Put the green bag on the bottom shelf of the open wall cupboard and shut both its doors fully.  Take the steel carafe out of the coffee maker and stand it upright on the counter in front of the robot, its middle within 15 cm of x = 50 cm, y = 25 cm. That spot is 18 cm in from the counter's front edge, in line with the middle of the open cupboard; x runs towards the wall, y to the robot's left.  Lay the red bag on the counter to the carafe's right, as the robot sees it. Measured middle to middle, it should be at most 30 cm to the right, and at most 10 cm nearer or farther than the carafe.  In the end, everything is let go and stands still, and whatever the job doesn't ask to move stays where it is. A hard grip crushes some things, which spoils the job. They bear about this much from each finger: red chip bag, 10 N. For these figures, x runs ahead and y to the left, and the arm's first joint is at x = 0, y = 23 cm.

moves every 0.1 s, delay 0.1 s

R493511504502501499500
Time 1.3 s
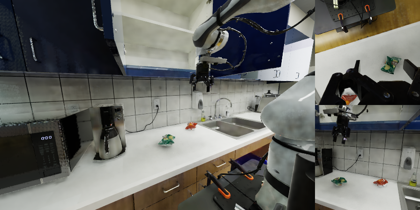C507 R570502392490598484401489492087e608437288

R485522508503503499500
R473540516506505498500
R463553520508508497500
R456563522510509497500
R453567523510510497500
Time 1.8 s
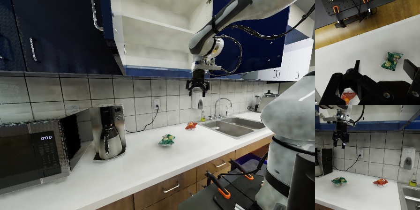C507 R563512397492599491400491495087e606436290

R453568523510510497500
R454567524510510497500
R454567525511510497500
R455567527511510496500
R455567527511510496500
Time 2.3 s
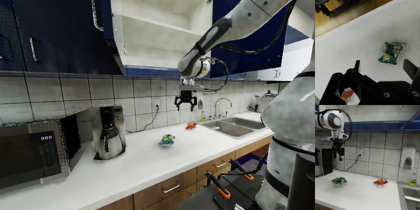C507 R546537405495600505400495505087e599434300

R455567528511510496500
R454568529511510497500
R454569530511510497500
R455567531510510498500
R454564532509510498500
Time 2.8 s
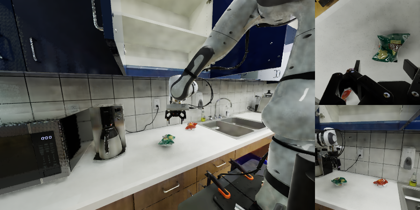C507 R531562413503598520401500516087e589436321

R459554530508509499500
R462545527506507500500
R473528520504505501500
R482514515503503501500
R490503512503502501500
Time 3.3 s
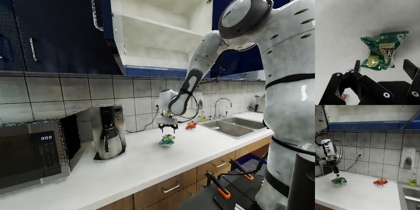C507 R520580420507596526403501524087e580443341

R494498509503501500500
R496496507
R497497505
R498498504
R499499502
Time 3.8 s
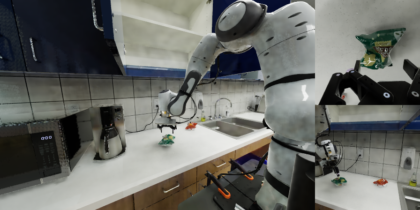C507 R518580422507596528403500525087e579444343

hold
hold
hold
hold
R501513503
R502524507500501500500
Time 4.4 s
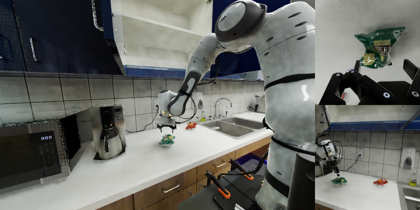C507 R518580422507596528403500525087e578445343

R502536510
R501543512
R500546512499501502500
R499546513
R498543513499502502500
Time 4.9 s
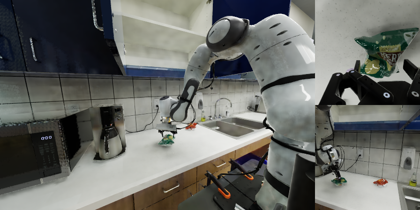C507 R520593425509596528404501526087e575450351

R498541513
R496528510
R495516507
R495505504
R495499502
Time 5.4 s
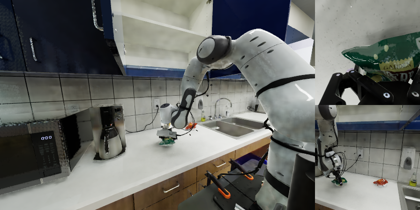C507 R521605429509596527404501528087e571458358

R497497501
R498498500
hold
hold
hold
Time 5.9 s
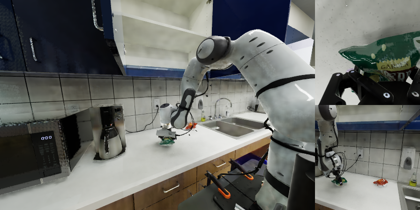C507 R520605429508596528404500528087e570458359

hold
R501499499500500500468
R501499499500500500468
R501499499500500500471
R501500499500500499480
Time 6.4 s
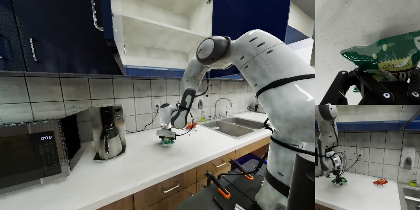C507 R519605429507596528404499528074e570458359

R502500498500500499483
R502500498500500499483
R502500498500500499483
R502500498
R502500498
R502500498
R502500498
R504485493
R506471488
R509446480
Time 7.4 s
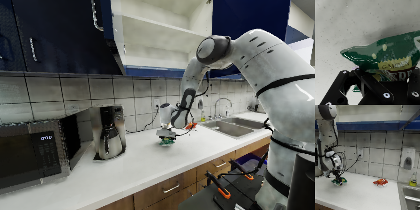C507 R520604429508596528404500527073e571457357

R511424474
R514407469
R518398467
R522396469501497499490
R523397471502495499490
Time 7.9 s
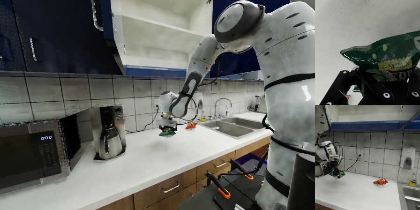C507 R521579421508596528404499529072e579444340

R523398476504493499490
R521399480505492500490
R519399486506491500490
R517400489507490500490
R514401493508489500490
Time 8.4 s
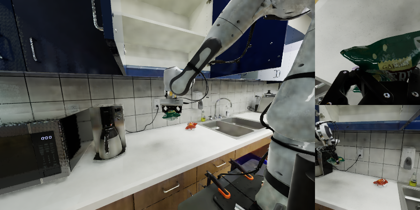C507 R527542416507593535403498523072e593434310

R512402496508488500490
R511401498508487500490
R509400501508487500490
R507400502508487500490
R506400503508486499490
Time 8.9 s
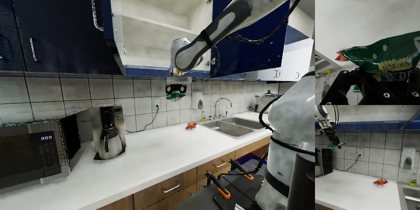C507 R533507415502588548401496512072e604436290

R505401503508486499490
R504401504508486499490
R503401504507486499490
R503401505507486499490
R502400506507486499490
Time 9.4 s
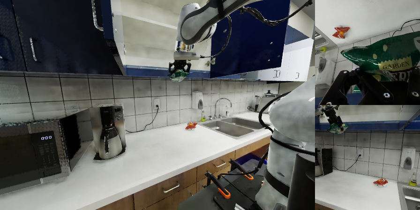C507 R538471416496580560400497499072e611439282

R500400509508485499490
R494405521508485499490
R489409534508485499490
R477429557506486499490
R466447577504488498490
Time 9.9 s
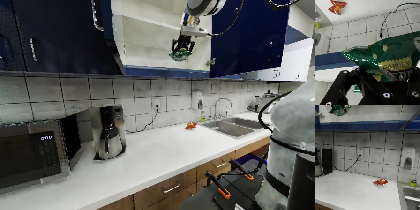C507 R542436421488571569401497485072e611438285

R456471593502490498490
R448486603502491499490
R445496607502491499490
R446499607502492500490
R452505596502493500490
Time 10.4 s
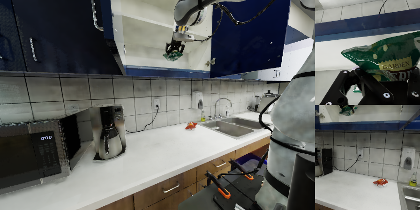C507 R532430449484570570402499479072e599434308

R457509587503493501490
R468515564503494501490
R477519544503494501490
R486510527502495501490
R492501515502495501490
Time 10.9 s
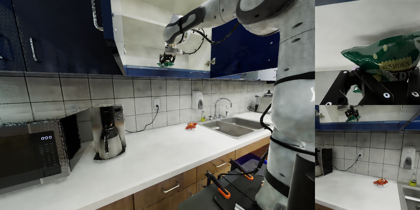C507 R521439472483570570403500476072e588437329

R495494510502496501490
R496493508502496501490
R496493508502496500490
R496493508502496500490
R496494508502496500490
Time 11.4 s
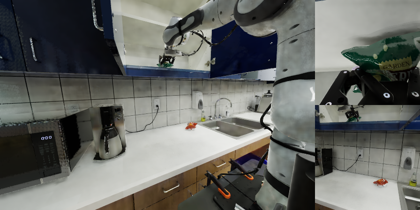C507 R520440473482569570403500475072e587438330

R496497507501497500490
R496500506
R496501503
R497500501
hold
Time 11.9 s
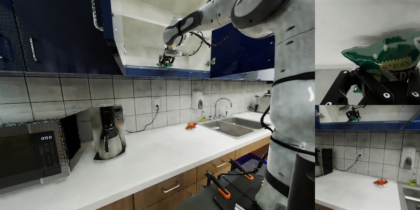C507 R519439475480568570404500472071e587438331

hold
R501500499
R502501499
R502501499
R501501498
R501501498
R501501498
R501501498500500500516
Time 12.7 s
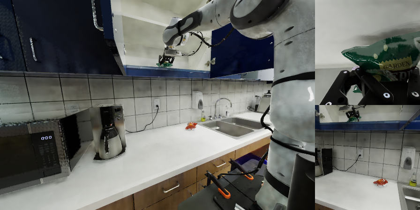C507 R519438475480568570404500472071e586438332

R501501498500500500516
R501501498500500500516
R501501498500500500508
R501501498
R501501498
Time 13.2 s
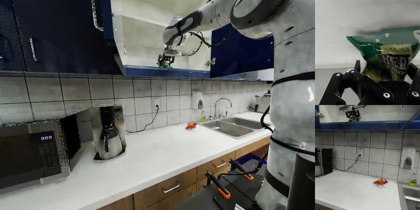C507 R519438475480568570404500472087e586438332

R501501498
R501501498
hold
hold
hold
R503489489
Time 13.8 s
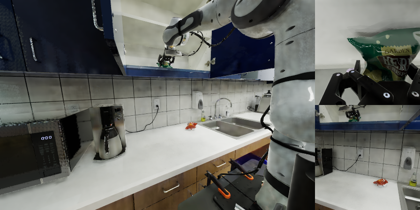C507 R519439475480568570404500472087e587438331

R506479479
R511462461
R516451446
R527450433
R535453428499501499500
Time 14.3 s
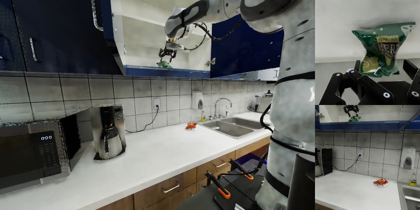C507 R522427466478567571404499472087e590436324

R549468428500502499500
R559483431501502499500
R568497433
R576506436501502499500
R579510437502501499500
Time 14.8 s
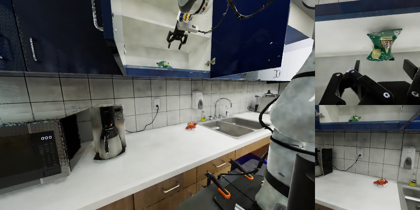C507 R539413441478564574404499473087e602435303

R578511436503501500500
R576510436503501500500
R575508437504501501500
R574507438504501501500
R575507439504501501500
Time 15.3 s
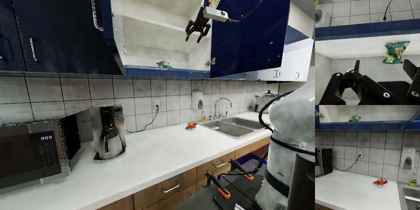C507 R566413419479561577403499474087e618443277

R575507439503501500500
R575506440503501500500
R575505440503501500500
R576504441503502499500
R577503442503502499500
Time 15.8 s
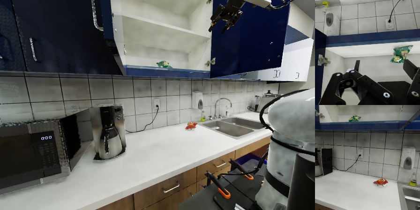C507 R592414396478556580403498474087e629459258

R578503443503503499500
R581502449503502499500
R584502454503502499500
R589502464502501499460
R593501471501500499460
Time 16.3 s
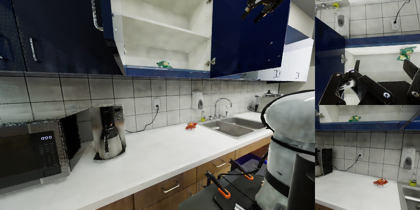C507 R619414375478550583403499475086e634475247

R597499483500499499460
R598497493499498499460
R597495506498496499460
R596494515497495499460
R597493524497494499460
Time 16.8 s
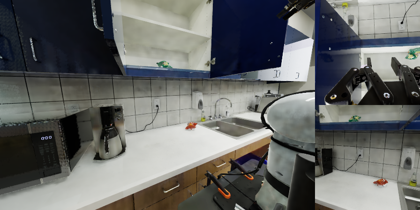C507 R653416368475547585404499472041e641482247

R597492529496495498464
R596491533496496498473
R596490535495497497483
R593489542495499497492
R590488547495500497500
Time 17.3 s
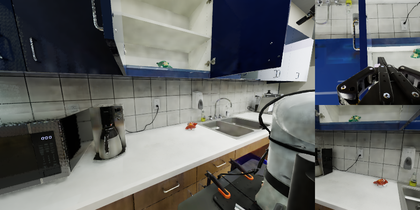C507 R685417377466545583407498463000e655478263

R574487555495502496500
R559486560495503496500
R532486556495504495500
R512485549495504495500
R498487539495505495500
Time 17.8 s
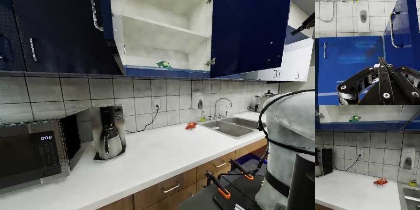C507 R706418398463545581408497460000e664470288

R494488532495505495500
R500490521496506496500
R505492513497507497500
R509492507497507498500
R510493504497506498500
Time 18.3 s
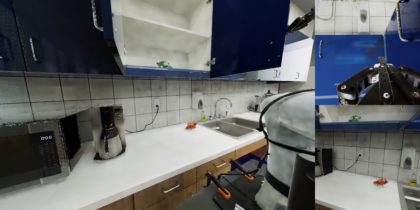C507 R702416408463547580409499459000e663466295

R510494503497506498500
R509494503497506498500
R507493503497505498500
R504494503498504499500
R502496502
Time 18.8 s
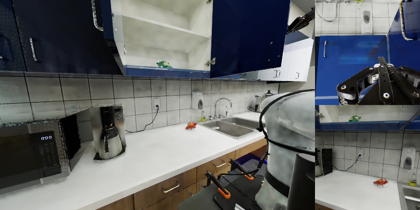C507 R704415408467549581407500463000e662465295

hold
R501502499
R501503498
R499504498
R498503499
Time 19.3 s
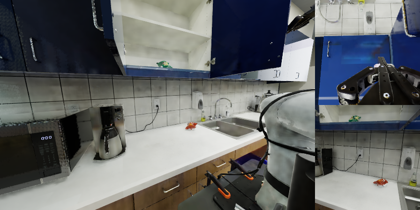C507 R705414409470550581406500466000e661463297

R497502499
R497502499
R497501499
R498501499
R498500499
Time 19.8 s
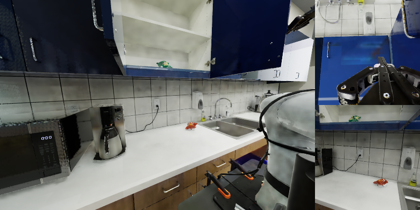C507 R705414409470550581406500465000e661463297

R497500499
R497499499
R497499500
hold
hold
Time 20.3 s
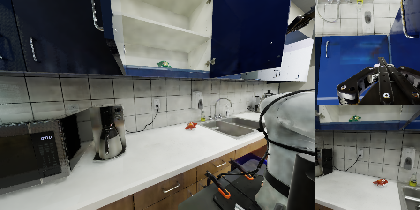C507 R705414408468550581407499464000e661464297

hold
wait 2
R491500493
R480500487
R469501480
R463501476
